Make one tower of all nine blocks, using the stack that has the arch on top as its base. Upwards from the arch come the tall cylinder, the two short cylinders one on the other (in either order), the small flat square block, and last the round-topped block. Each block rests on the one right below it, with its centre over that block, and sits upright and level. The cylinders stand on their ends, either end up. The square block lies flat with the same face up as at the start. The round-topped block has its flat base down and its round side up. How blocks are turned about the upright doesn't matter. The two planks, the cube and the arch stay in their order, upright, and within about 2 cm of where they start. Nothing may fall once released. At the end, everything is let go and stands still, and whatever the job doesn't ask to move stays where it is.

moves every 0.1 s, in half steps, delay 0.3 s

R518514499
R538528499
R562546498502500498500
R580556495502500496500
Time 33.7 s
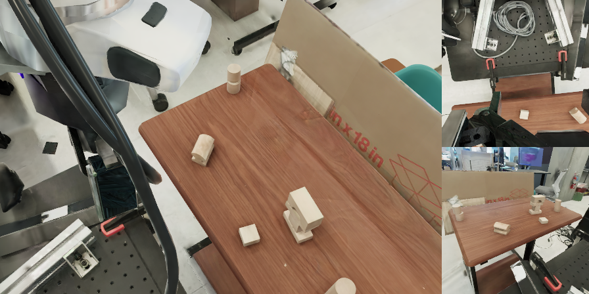C555 R470594304487599493453500588087e375526250

R584560491
R586560489
R588560489500500498500
R590560491
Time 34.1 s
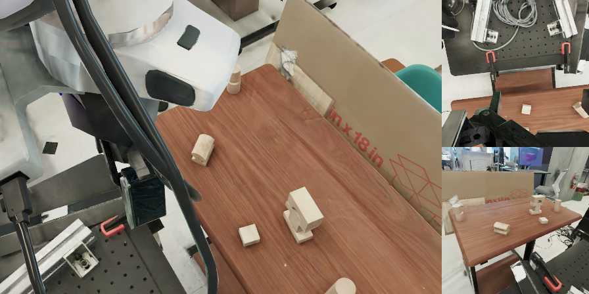C555 R477600305489599495454500589087e379524252

R572546491
R572544491500498496493
R580544491500498496493
R588546491500498494494
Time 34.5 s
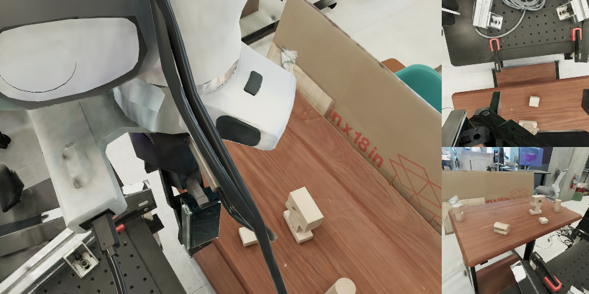C555 R488610304489599496455499589088e388519257

R574536491
R578540491500498498492
R584542493500498496492
R592550491500498496493
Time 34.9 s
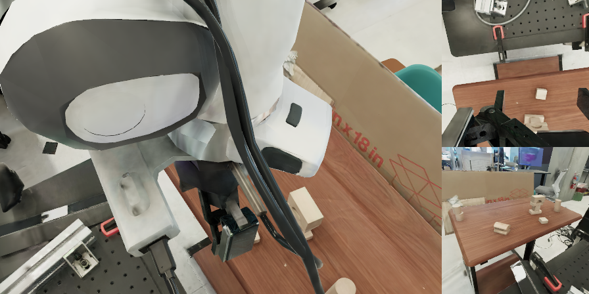C555 R496616304491600497455499590080e395517260

R576540491
R578544491498498498493
R584546493500498496492
R592552493500498496493
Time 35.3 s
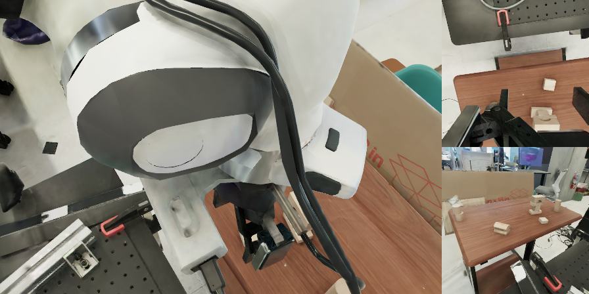C555 R505623303493600498456499590072e404516264

R576540493
R578544495500500498493
R584548497502500498493
R590554499502500496494
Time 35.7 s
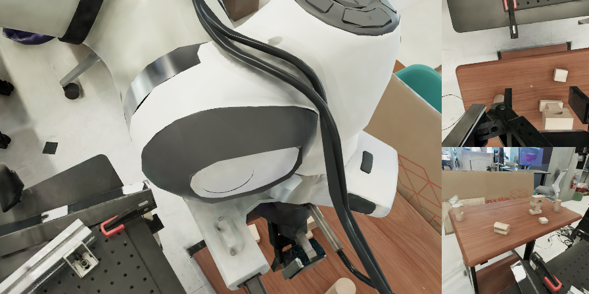C555 R515631302494600497456500590065e415516269

R576544497
R576550497
R580552499504500498500
R588558499
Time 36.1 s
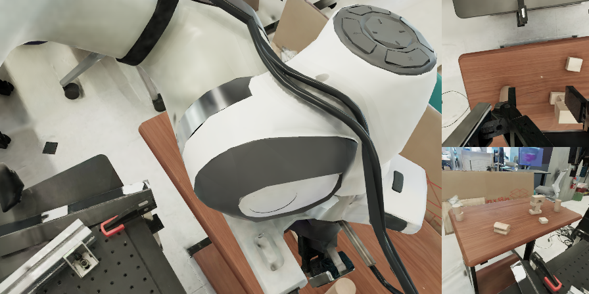C555 R525639302496600497456501590058e425517273

R574548497
R574552497502498496500
R572552499
R570550499504500496500
